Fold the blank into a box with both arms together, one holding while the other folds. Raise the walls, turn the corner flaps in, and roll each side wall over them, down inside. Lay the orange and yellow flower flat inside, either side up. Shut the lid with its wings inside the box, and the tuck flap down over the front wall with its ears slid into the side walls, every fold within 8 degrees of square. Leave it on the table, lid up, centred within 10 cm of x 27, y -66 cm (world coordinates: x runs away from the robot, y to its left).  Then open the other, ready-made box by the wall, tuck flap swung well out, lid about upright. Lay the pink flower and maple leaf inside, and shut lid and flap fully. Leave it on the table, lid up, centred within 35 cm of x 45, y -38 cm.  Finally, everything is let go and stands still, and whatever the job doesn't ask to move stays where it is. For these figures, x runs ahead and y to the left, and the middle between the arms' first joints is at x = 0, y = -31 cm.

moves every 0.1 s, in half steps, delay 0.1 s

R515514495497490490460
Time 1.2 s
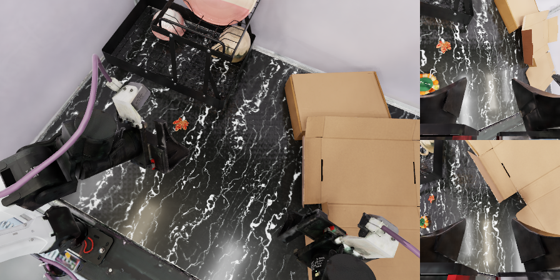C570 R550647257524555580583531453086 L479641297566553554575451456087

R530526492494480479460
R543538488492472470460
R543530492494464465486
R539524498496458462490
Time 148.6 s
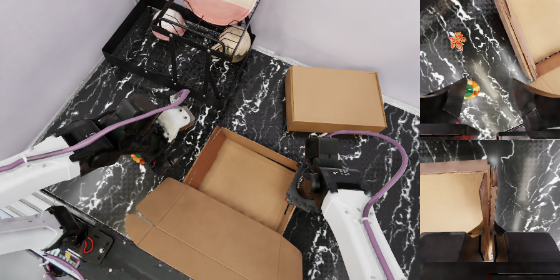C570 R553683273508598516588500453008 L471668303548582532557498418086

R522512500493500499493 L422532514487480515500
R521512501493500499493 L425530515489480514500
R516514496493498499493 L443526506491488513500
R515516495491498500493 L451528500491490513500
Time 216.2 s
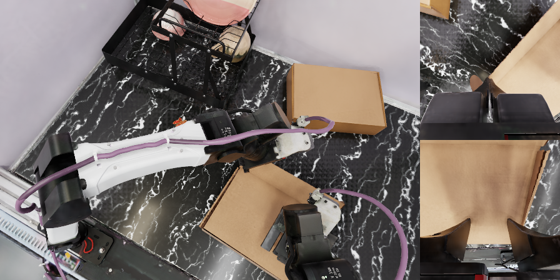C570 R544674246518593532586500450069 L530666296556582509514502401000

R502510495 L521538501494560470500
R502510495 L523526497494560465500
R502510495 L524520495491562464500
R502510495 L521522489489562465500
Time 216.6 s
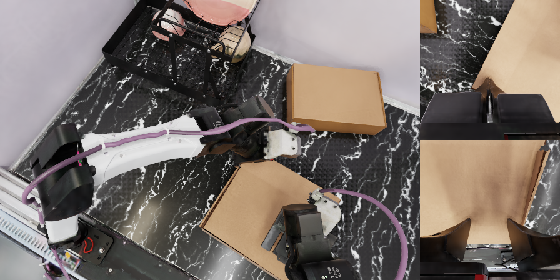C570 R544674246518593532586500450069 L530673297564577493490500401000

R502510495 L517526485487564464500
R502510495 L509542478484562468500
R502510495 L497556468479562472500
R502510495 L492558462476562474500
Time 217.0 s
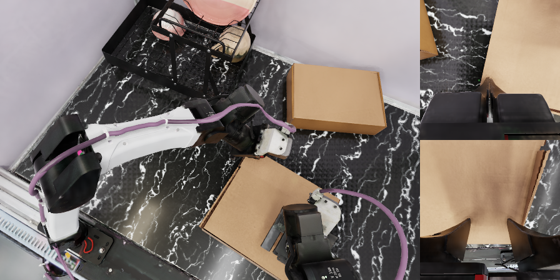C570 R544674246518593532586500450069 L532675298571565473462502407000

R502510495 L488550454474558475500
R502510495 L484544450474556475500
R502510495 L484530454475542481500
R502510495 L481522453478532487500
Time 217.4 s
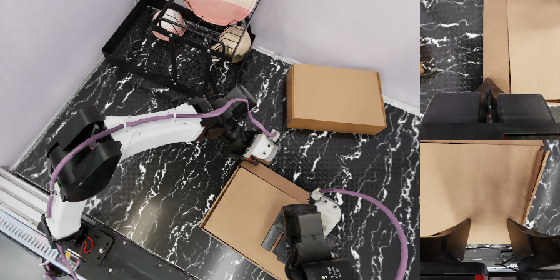C570 R544674246518593532586500450069 L531680295569557455444503417000

R502510495 L480516456478522491500
R502510495 L480518461478516496500
R502510495 L479516463479512499500
R502510495 L483508466481510498500
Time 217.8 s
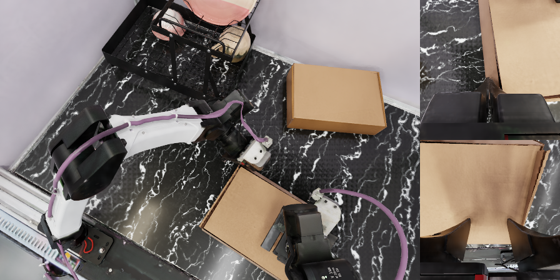C570 R544674246518593532586500450069 L529682291567552447437503423000

R502510495 L484504468484508499500
R502510495 L482500464484506499500
R502510495 L480498461482506500500
R502510495 L477496458483506502500
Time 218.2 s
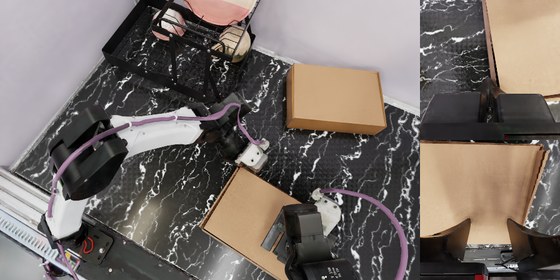C570 R544674246519593532586500449069 L528683291568552448436506423000

R502510495 L480496461481506503500
R502510495 L482496464479506504500
R502510495 L484498463479506506500
R502510495 L484498463479506506500
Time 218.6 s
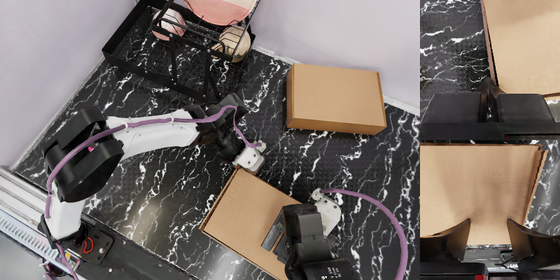C570 R544674246519593532586500449069 L527683290569551448437507423000

R502510495 L484498463479506506500
R502510495 L484498463479506506500
R502510495 L485498465479506506500
R502510495 L486498467480506505500
R502510495 L487496469482504504500
R500510496 L488498472484504504500
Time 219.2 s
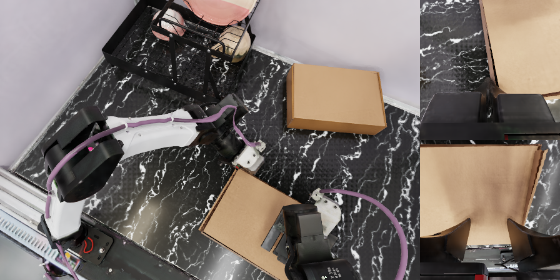C570 R544674246519593532586500449069 L527682289568550446436504423000

R500510496 L493500481490504503500
R500510496 L498500487495502503500
R501510497 L500502491
R501510497 L501502493
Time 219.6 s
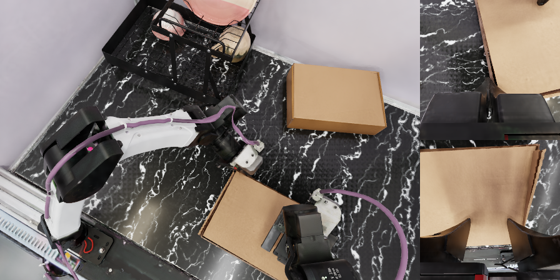C570 R544674246519593532586500449069 L526682287567548443435500424000

R501510497 L502502495
R501510497 L503502496
R501510497 L503502496
R501510497 L503502496
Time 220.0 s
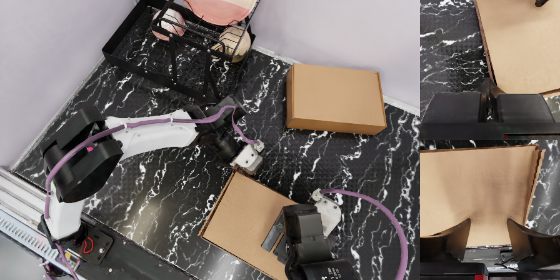C570 R544674246519593531586500449069 L525682287567548443435499424000

R501510497 L504502498
R501510497 L504502498
R503486501 L490496525502498499500
R504462504 L478490551501494497500
R505452506 L473488563501494497500
R509438518 L456484573507484492500
R513432525 L443480582513476485500
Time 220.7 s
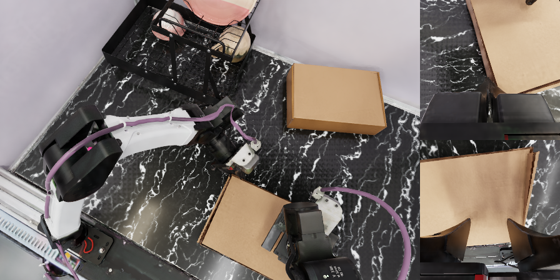C570 R544671246519593531586499449069 L521682285564546438435489424000

R517432525 L431478577518470482500
R525428532 L430472557521470479500
R528426538 L440470546524470477500
R521444528496496500500 L469476545523478479500
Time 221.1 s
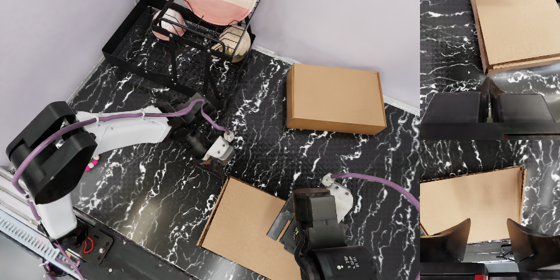C570 R546662252520593532585500448069 L506682287570544444444485418000

R521456528495494503500 L490484525524482481500
R519466524495494503500 L507492514525488483500
R522464531495494503500 L503500496524488486500
R515468526 L512494514524490486500
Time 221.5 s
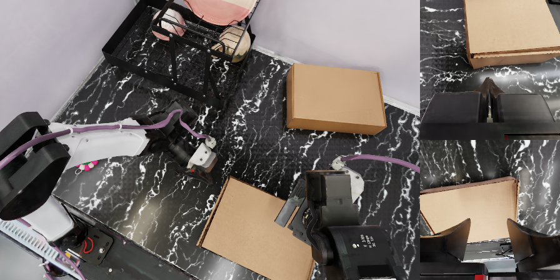C570 R550657258520593530585498448069 L499682280573542447448485416000

R513470521499494503500 L520490526528488484500
R510472515499494503500 L520492535529486486500
R513470518 L514496529528486488500
R513470521 L517496530528486488500
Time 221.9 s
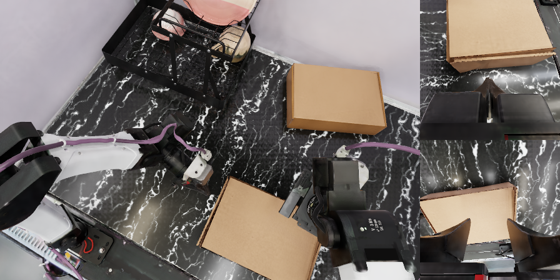C570 R551655261520593529586498448069 L498682275574541446447486416000

R510474515 L521494538528486488500
R508476512 L521496543528486488500
R508476512 L520496544526486489500
R508476512 L519496542528486488500
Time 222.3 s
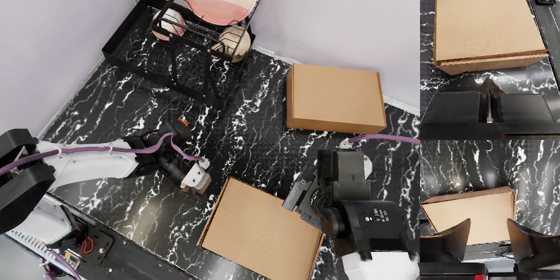C570 R553654264520593529586497449069 L497682271574541446447486417000

R509474513 L518496540528486488500
R507478510 L521496546528486488500
R505480506 L524494553528484488500
R504482503 L527494558526484489500
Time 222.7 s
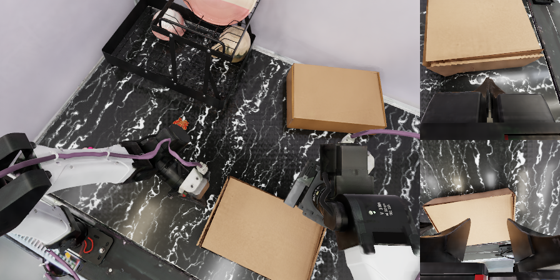C570 R553653265520593529586497449069 L496682269573541446446486417000

R503482501 L524494557526484489500
R503480501 L524494557526486489500
R504482503 L523494555526486489500
R500490500 L521494552524488490500
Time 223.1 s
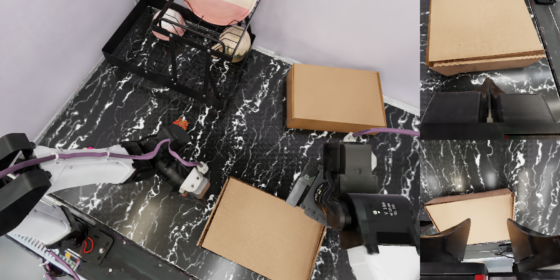C570 R554652266519593530586498449069 L497682270574541447447488416000

L520492544522490491500
L515492535516492492500
L511494526513496494500
L507494514507498496500
